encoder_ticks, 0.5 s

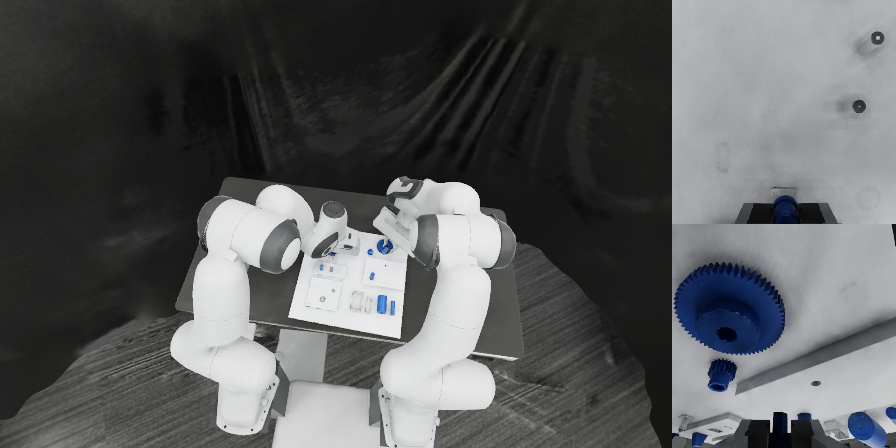R joints -3 34 4 -113 27 106 67, 472 -167 72, -56 46 -69, -63 -77 0, 11. L joints -15 24 -8 -137 12 160 14, 446 37 47, 0 2 -100, -7 -100 -2, 12. Camera -155 -14 1215, 53 3 -85, 10 -100 2
2009,2431,2089,761,2350,3259,2814,11,1872,2320,1952,491,2188,3867,2208,12

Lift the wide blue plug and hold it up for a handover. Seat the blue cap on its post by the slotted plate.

2004,2366,2097,669,2419,3308,2847,0,1878,2310,1946,473,2164,3875,2241,0
